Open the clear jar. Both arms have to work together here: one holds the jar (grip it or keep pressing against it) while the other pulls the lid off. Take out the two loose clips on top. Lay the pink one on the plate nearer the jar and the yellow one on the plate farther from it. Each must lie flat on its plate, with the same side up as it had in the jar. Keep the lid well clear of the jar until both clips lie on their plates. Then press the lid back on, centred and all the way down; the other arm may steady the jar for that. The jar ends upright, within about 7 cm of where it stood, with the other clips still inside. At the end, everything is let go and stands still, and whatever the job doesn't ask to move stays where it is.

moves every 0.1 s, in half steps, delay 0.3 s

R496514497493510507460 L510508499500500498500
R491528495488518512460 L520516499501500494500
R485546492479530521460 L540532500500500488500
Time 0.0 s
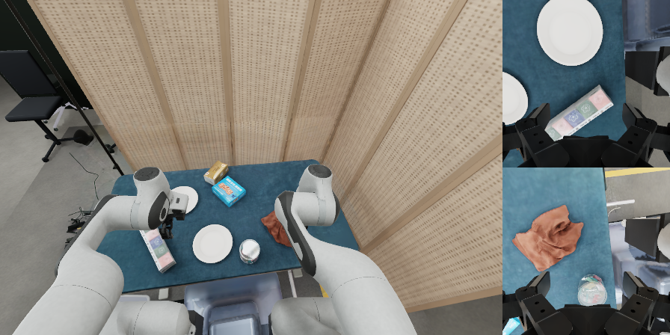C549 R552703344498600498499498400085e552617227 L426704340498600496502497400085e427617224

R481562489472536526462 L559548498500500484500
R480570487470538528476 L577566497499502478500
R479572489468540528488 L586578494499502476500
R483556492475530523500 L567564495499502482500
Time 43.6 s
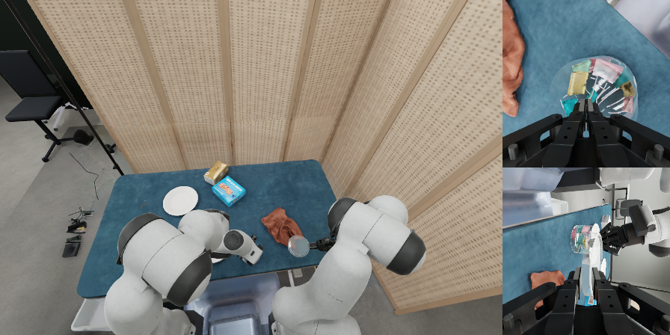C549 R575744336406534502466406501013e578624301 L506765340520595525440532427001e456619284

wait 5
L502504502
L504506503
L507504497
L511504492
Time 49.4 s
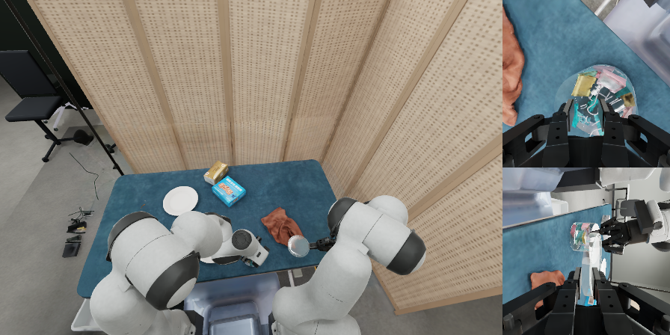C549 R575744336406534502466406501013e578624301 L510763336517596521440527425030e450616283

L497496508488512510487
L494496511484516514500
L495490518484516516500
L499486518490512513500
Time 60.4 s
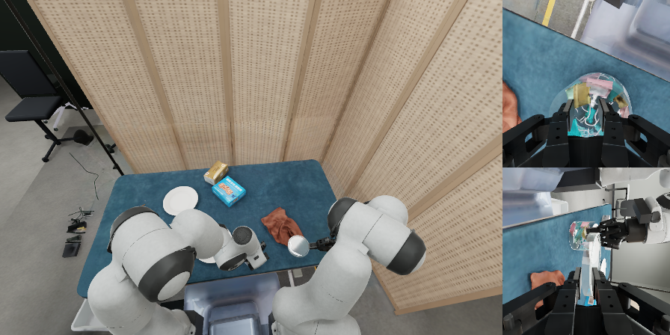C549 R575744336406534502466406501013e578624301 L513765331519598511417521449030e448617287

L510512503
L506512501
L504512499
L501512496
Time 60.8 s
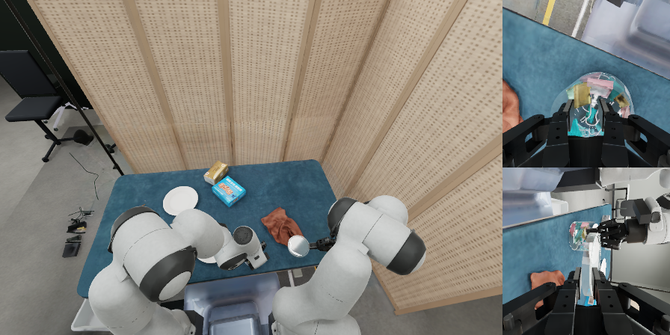C549 R575744336406534502466406501013e578624301 L514765332518598512416522450030e448617287

L501510496
L501510496
L501510496
L501510496
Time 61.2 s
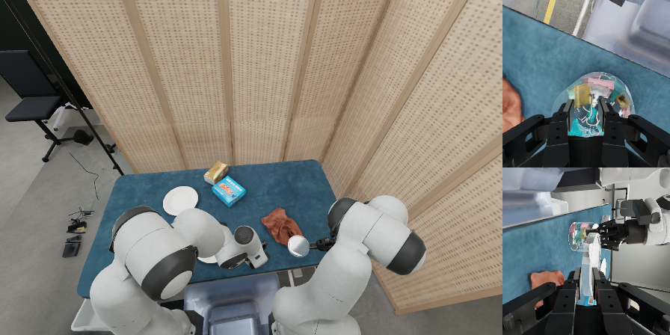C549 R575744336406534502466406501013e578624301 L514765333518598512416522450030e449617287

L501510496
L501510496
L501510496
L501510496
L498502498498498502500
L498494500
L498492500
L500488498
L502488500
L504488501
L504490503
L502490502
L500490500
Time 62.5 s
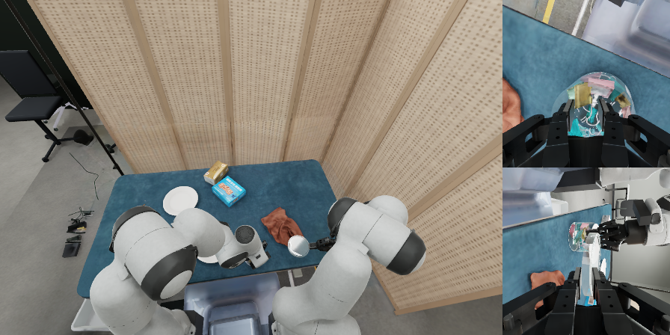C549 R575744336406534502466406501013e578624301 L515765333518598511416521449030e449617288

L498490500
L496488499
L496488499
L496486501
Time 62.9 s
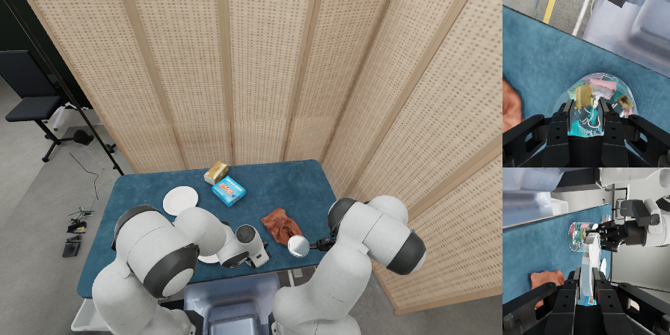C549 R575744336406534502466406501013e578624301 L515766333518598511416521449030e449618289

L496486501
L498484502
L498484502
L496486501
L496486499
L494488499
L494488497
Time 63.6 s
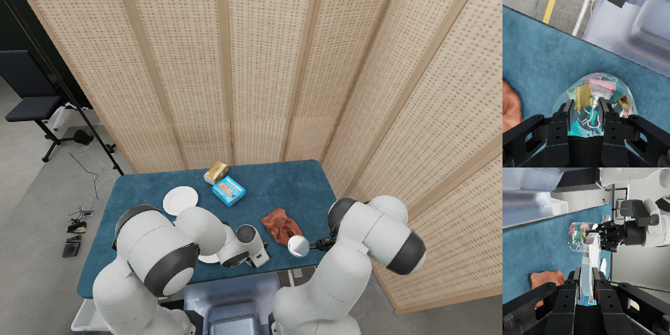C549 R575744336406534502466406501013e578624301 L515766333518598510416521449030e449618289

L494492497
L495496495
L493500495
L493502495
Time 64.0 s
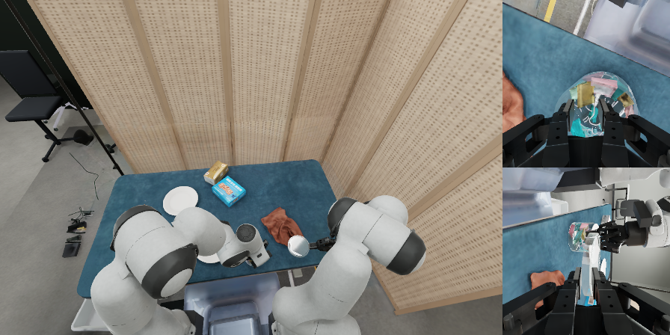C549 R575744336406534502466406501013e578624301 L516764334518598511417521448030e449617288

L495504495
hold
hold
hold
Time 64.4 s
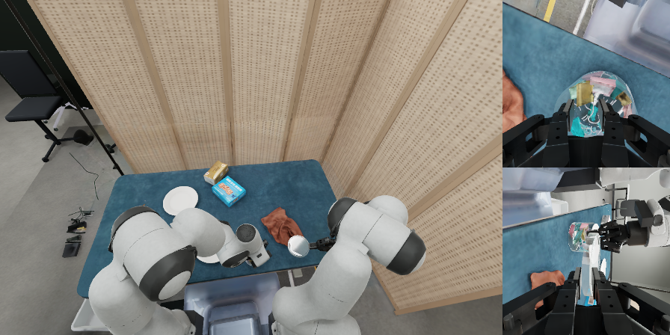C549 R575744336406534502466406501013e578624301 L515764333517598511417520448030e448617287

hold
hold
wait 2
L506498503
L508498503
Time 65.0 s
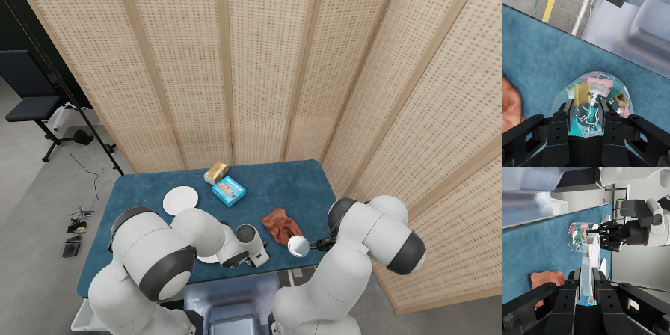C549 R575744336406534502466406501013e578624301 L514764333517598511417520448030e448617287

L508500503
L510500503
L510500503
L510500503
L510500503
L510500503
L510500503
L508500503
L503502505
L502504502
L500506502
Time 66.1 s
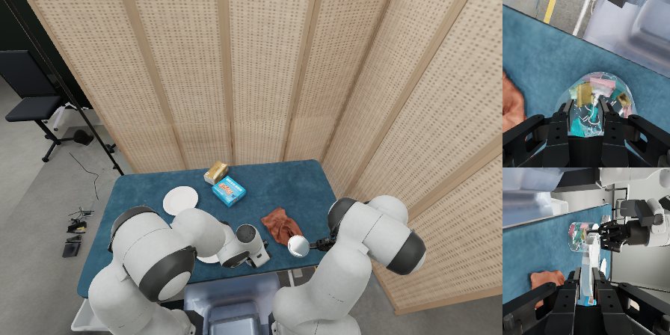C549 R575744336406534502466406501013e578624301 L515764333518598511417521449030e448617287

L500506500
L500506498
L500504498
L500504498
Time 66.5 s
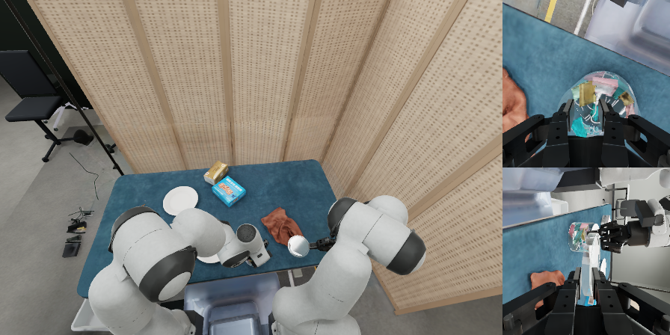C549 R575744336406534502466406501013e578624301 L516763334518598512417521449030e448617287

L500504498
L500504498
L500504498
L500504500
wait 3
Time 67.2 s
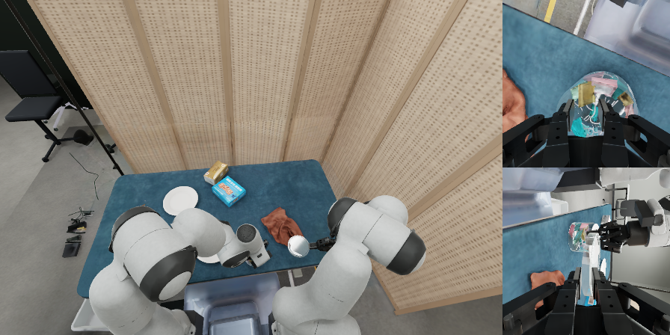C549 R575744336406534502466406501013e578624301 L516764333518598511417521449030e448617287

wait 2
L502500500
L502502500
L502504500
L502504500
L502506500
L502508500
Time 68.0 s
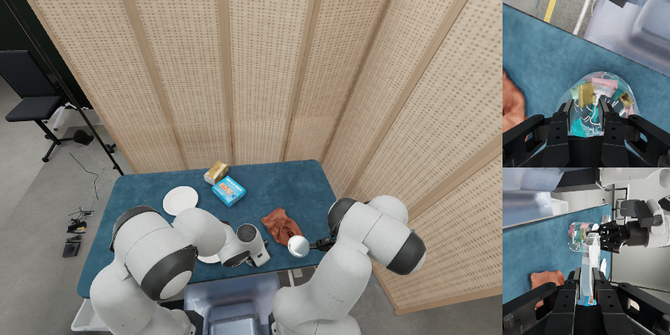C549 R575744336406534502466406501013e578624301 L516764333518598511417521449030e449617288

L502510500
L500510500
L502510498
L502510498
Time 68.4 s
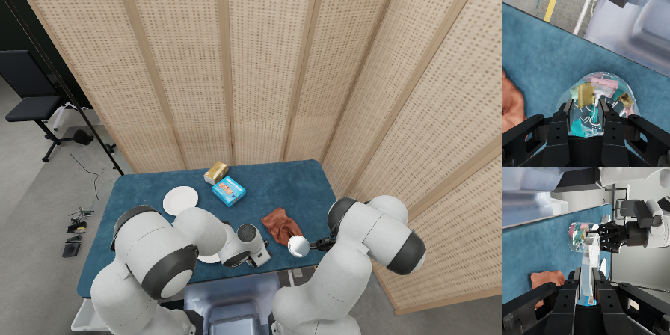C549 R575744336406534502466406501013e578624301 L516765334517598511417520448030e449618288

L502506498
L502504500
hold
hold
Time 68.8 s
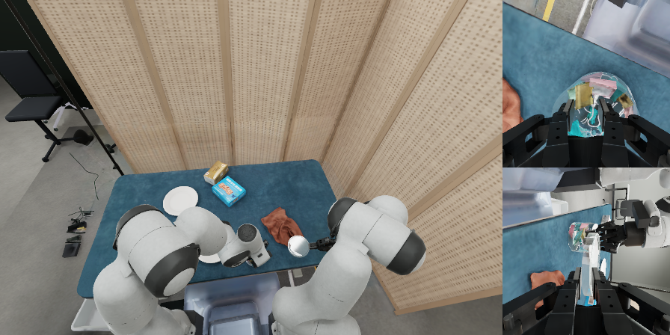C549 R575744336406534502466406501013e578624301 L515766333517598510417519448030e450618289

L504500501
L504500501
L504500499
hold
hold
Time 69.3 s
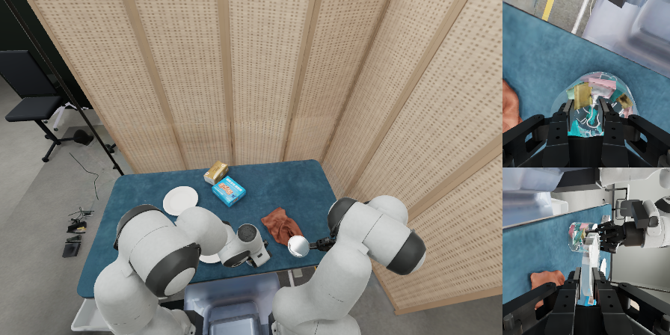C549 R575744336406534502466406501013e578624301 L515766333517598510417519448030e450618289

hold
hold
hold
L499500496
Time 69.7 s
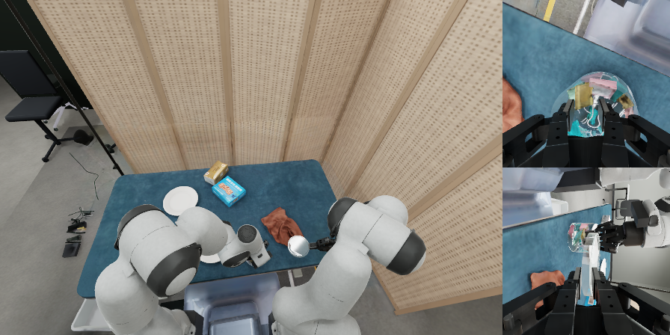C549 R575744336406534502466406501013e578624301 L516766334518598511417521449030e450618289

L501500494
L501500494500498500470
L499500496500498500470
L499500496500498500472
L496502497500500502479
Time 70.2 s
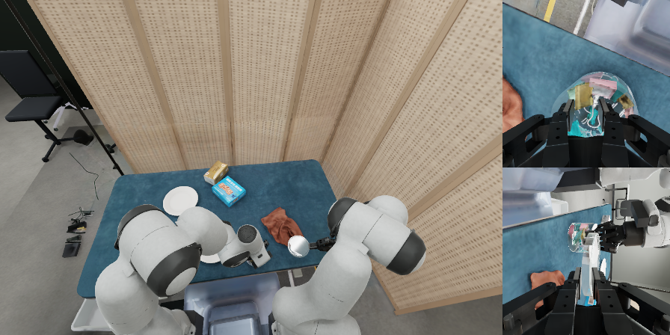C549 R575744336406534502466406501013e578624301 L516766333518598511417521449029e450618289

L496502497500500502479
L496502497500500502479
L494500497
L494500497
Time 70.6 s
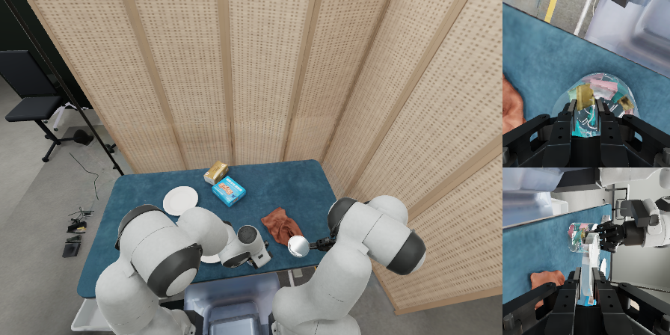C549 R575744336406534502466406501013e578624301 L517766333518598512417521448021e451618289

L494500497
L494500497
L494490497
L494480497
L490456501
L486432502
L469416518
L449408531
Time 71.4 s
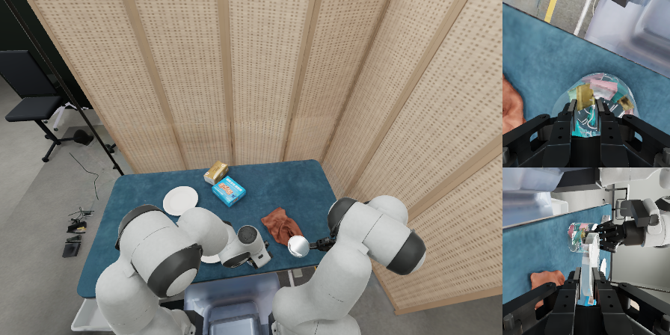C549 R575744336406534502466406501013e578624301 L517766333518598511417521448021e450618288

L425426546
L410448552
L405468555501502504490
L430480539
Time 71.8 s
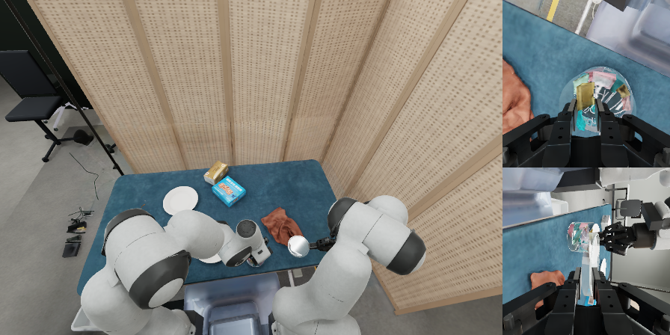C549 R575744336406534502466406501013e578624301 L515758335518598510418520447021e445615284

L434484541
L433484545
L424484554
L435482545
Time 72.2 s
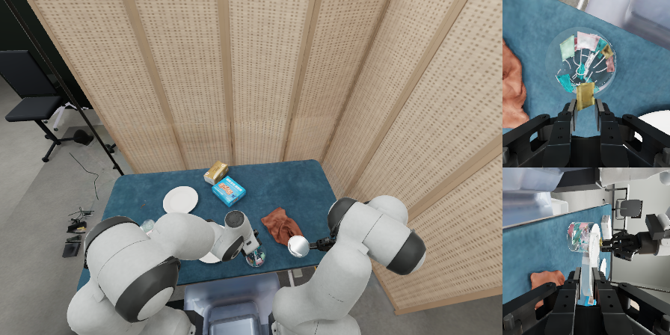C549 R575744336406534502466406501013e578624301 L503755343516598510417519447021e441613279

L433480547
L433480547500502500490
L426478554
L441478546
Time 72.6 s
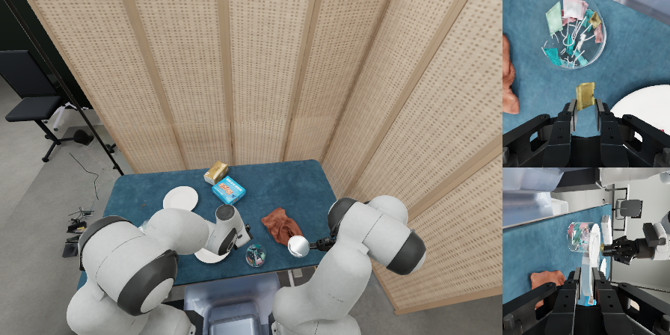C549 R575744336406534502466406501013e578624301 L493756349515598510417518447021e439613280

L440476552
L440476554498504498490
L435476561
L448478553
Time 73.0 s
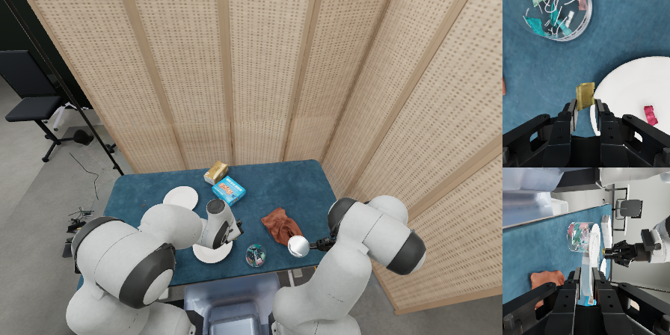C549 R575744336406534502466406501013e578624301 L482756355514599510417517447021e437613281

L446480555498502498490
L444484557
L436486564
L448488555
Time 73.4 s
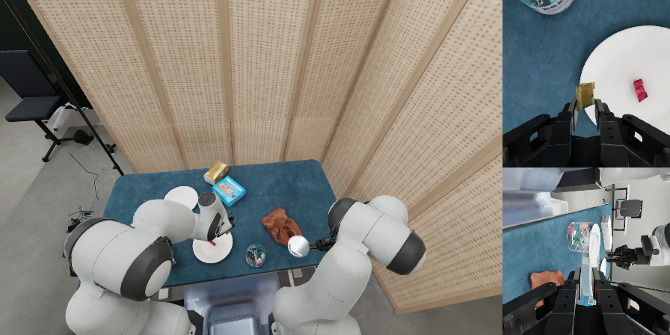C549 R575744336406534502466406501013e578624301 L471755363513599510417516447021e435613282

L445492559
L443496563
L436498570498506498490
L447498561498506498490
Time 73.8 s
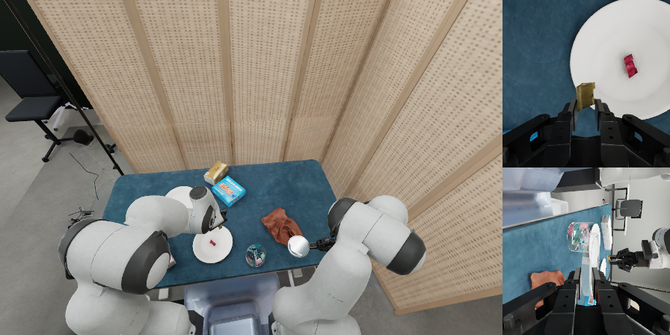C549 R575744336406534502466406501013e578624301 L463753368512599510417515446021e433613284

L445498563498506500490
L440498566498506500490
L433496571498506500490
L445496563498506500490
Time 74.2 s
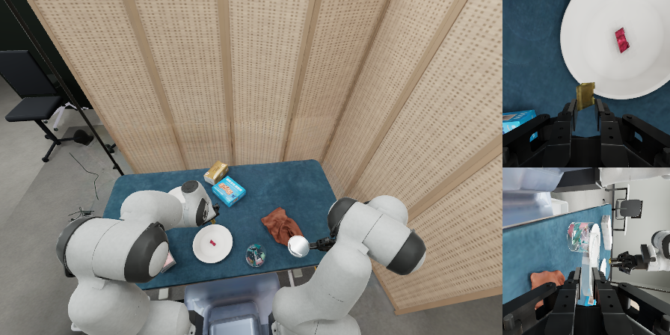C549 R575744336406534502466406501013e578624301 L453753375512599509418515445021e430614287

L440496564498508500490
L438496566498508498490
L429496571498508498490
L443496563498506498490
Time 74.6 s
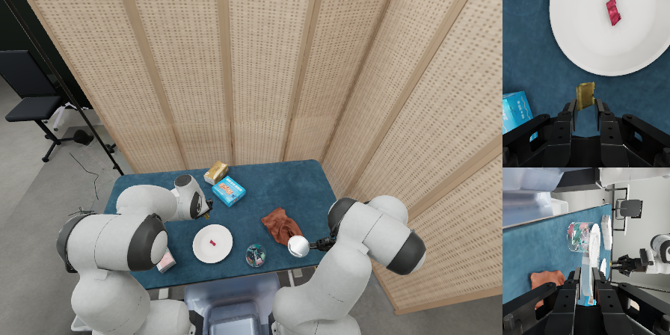C549 R575744336406534502466406501013e578624301 L444753382511599509418514445021e428615291

L438496564498506500490
L438496568500508500490
L431494573500508500490
L443494563500508498490
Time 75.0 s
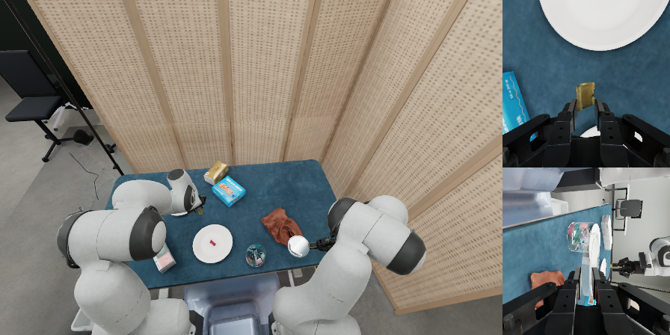C549 R575744336406534502466406501013e578624301 L435754389510599508418513445021e425617295

L438498564498508498490
L436500568498508498490
L429502573498508498490
L442500565500506498490
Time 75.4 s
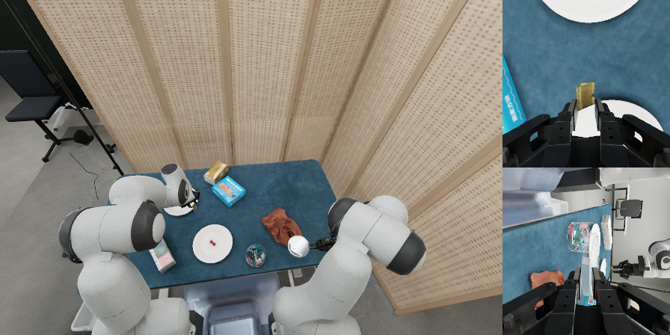C549 R575744336406534502466406501013e578624301 L425754396509599508417512445021e422620300

L440512564500506498490
L440520566500506498490
L440526564500508498490
L443532563498508498490
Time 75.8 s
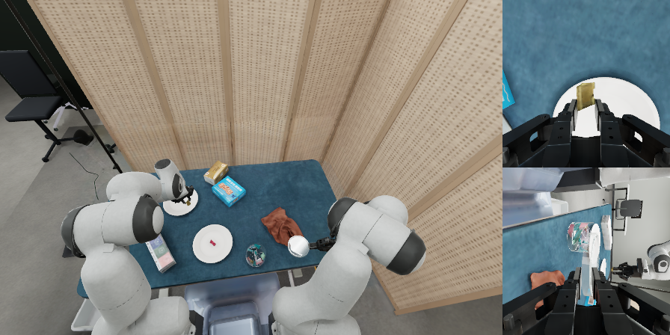C549 R575744336406534502466406501013e578624301 L415755403509599507417511445021e419624306

L451534558498508498490
L460532553500508498490
L469526546500508498490
L476518541500508498490
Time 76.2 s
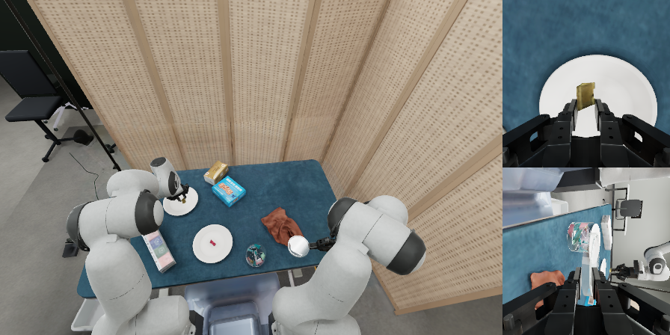C549 R575744336406534502466406501013e578624301 L407759408508600506417510445021e416628311

L481512536503506496490
L483506532503506496490
L486504528503506496490
L486504528503506496490
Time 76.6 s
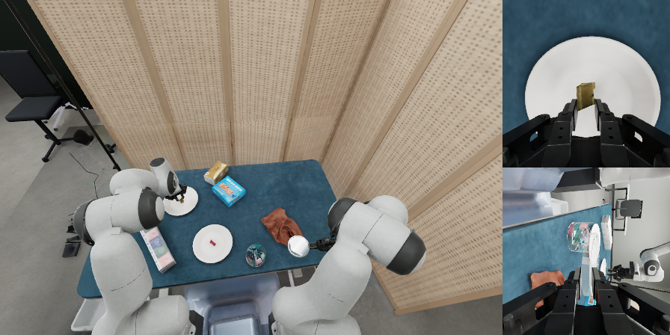C549 R575744336406534502466406501013e578624301 L403765412507600505417509445021e414633316

L486504528503508496490
L486506528503508496490
L488502527503506496490
L490498525503506496490
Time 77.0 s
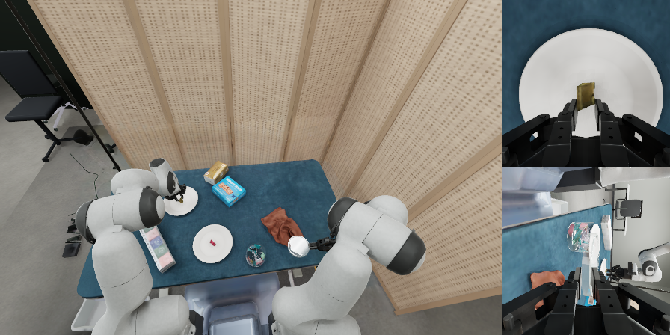C549 R575744336406534502466406501013e578624301 L401768413507600505417509445021e413635318

L493492523503506496490
L495488522503506496490
L495488522503506496490
L495488520503506496490
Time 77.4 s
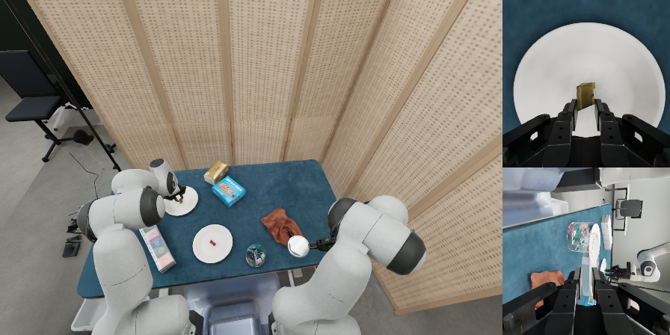C549 R575744336406534502466406501013e578624301 L400769414507600504417509445021e412637319

L497490518503506496490
L500494512
L505498507
L508502503
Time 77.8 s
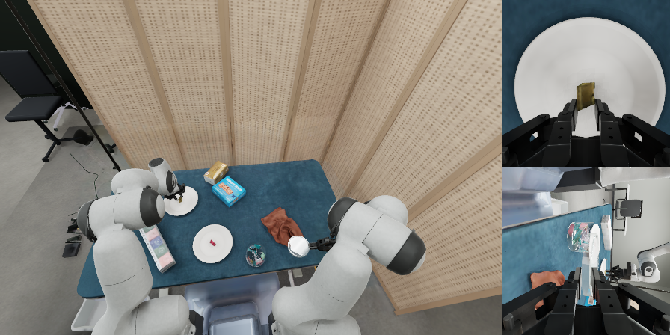C549 R575744336406534502466406501013e578624301 L399768416507600505416509446021e412637319

L508502499
L506500499
hold
hold
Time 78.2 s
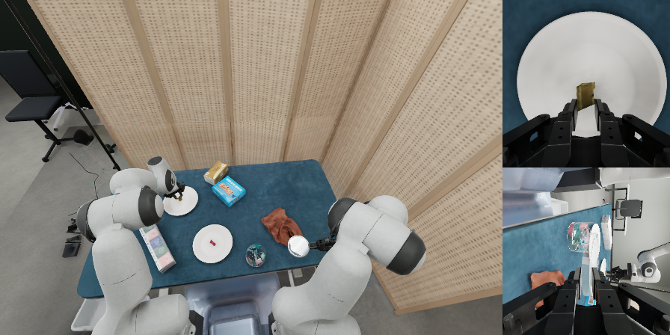C549 R575744336406534502466406501013e578624301 L399768417509599505415510448021e411638320

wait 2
L500506498
L500512498
L500514498
L500520498
L500522500
L500522502
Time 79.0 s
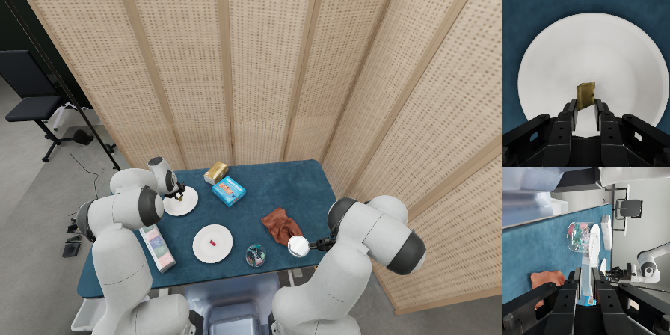C549 R575744336406534502466406501013e578624301 L400769417509599505415510448021e411638320

L499520504
L499518506
L499514508
L499510510
